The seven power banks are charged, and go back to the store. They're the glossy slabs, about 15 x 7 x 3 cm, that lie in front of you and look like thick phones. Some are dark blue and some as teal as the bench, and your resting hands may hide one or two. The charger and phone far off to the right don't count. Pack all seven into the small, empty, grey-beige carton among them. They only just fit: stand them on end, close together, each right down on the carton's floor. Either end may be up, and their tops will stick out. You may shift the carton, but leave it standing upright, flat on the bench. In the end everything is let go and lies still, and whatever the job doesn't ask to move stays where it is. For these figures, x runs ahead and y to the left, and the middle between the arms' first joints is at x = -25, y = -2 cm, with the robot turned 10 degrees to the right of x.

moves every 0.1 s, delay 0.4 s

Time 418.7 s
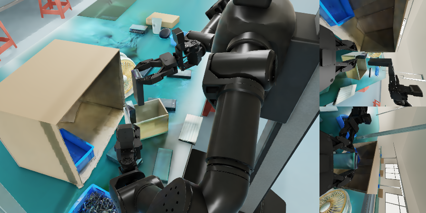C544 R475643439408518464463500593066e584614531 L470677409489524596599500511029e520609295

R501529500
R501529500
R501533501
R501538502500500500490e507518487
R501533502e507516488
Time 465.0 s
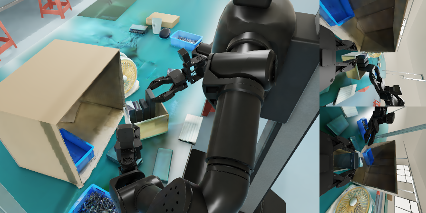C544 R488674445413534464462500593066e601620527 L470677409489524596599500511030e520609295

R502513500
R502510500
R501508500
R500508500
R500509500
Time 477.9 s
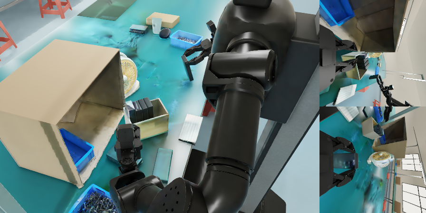C544 R532683530413545479477500597064e619582535 L470677409489524596599500511030e520609295

R486486479499500504490
R484484474499500504490
R481481469498499505490
R485485480498500504490
R486485479499500504490
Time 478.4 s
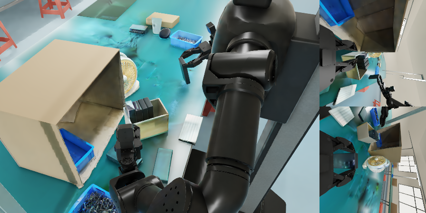C544 R527679518411540477475500597064e619582534 L470677409489524596599500511030e520609295

R484484474499500505490
R481480467497499506490
R486484478498500504490
R486484478498500504490
R484482475498500505490
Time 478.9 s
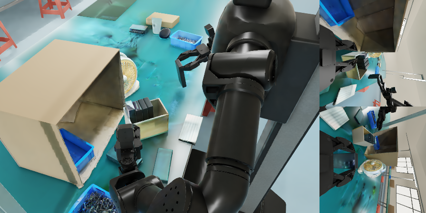C544 R521674505410536475473499596064e619582535 L470677409489524596599500511030e520609295

R482479467497498506490
R486483477498499504490
R487483478498500504490
R485480474498499504490
R483477467497498505490
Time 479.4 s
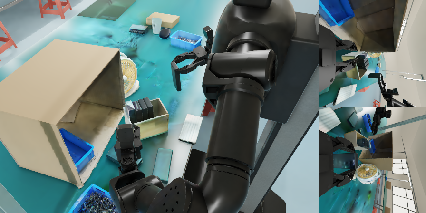C544 R515668491409530472470500595064e617585535 L470677409489524596599500511030e520609295

R486481479498500505490
R487481478498499504490
R485479474498499503490
R483473468497498505490
R487478478497499504490
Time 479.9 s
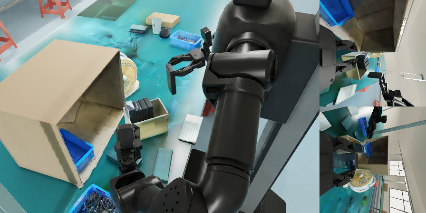C544 R509662478408525469468499595064e614588536 L470677409489524596599500511030e520609295

R484475472498499504490
R479468460498499505490e491520498
R480466459496498505490e492521497
R487477474496499503490
R491486485
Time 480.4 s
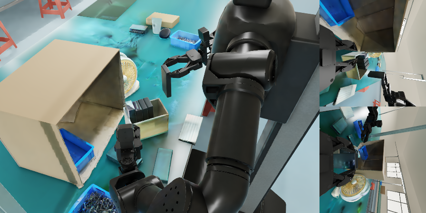C544 R503656466408522466465499594064e610592536 L470677409489524596599500511030e520609295

R493488488
R493487489
R494488491
R495488493
R496490494
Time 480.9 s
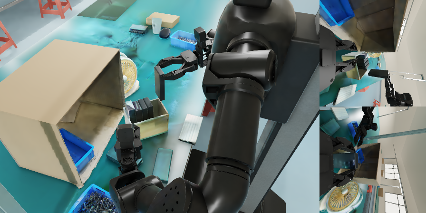C544 R497648453409518463463499593064e606599536 L470677409489524596599500511030e520609295

R496490494
R496490494
R495490494
R496490495
R497491497
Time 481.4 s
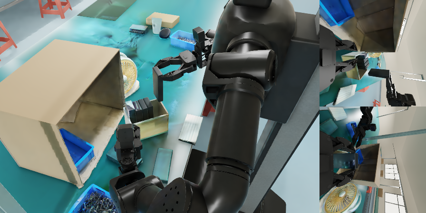C544 R495646449409518463463499593064e604602535 L470677409489524596599500511030e520609295

R498492499
R498493499
R498493499
R498493499
R499494500
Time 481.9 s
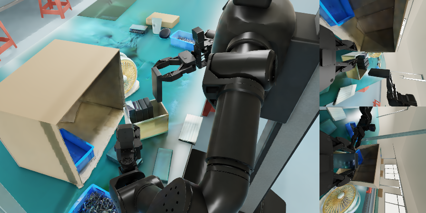C544 R494645447409517463462500593064e603603535 L470677409489524596599500511030e520609295

R499496500
hold
hold
hold
hold
R501503499500499501490
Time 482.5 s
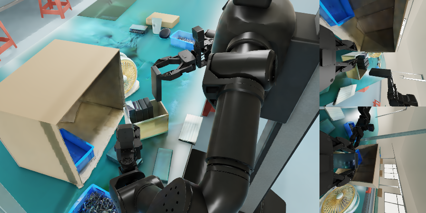C544 R494644447408516463463500593064e603603535 L470677409489524596599500511030e520609295

R501507498500498501490
R502519498
R502525499
R502529499
R502529499
R502529499
R502528498
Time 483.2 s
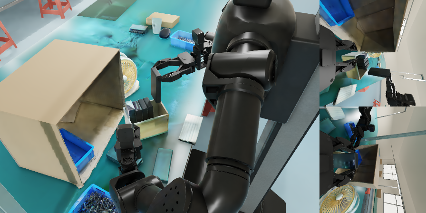C544 R494647447409514462462500592064e602605534 L470677409489524596599500511030e520609295

R501533499
R500538500
R501533501
R501531501e502515490
R501529500e503516489
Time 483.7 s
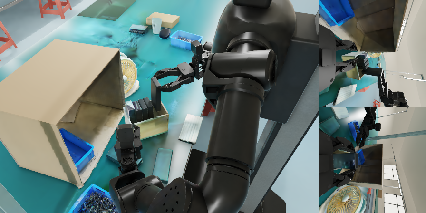C544 R493659447409514462462500592064e600612531 L470677409489524596599500511030e520609295

R500529501501500498490
R500520501
R500515501
R500515500
R500514499
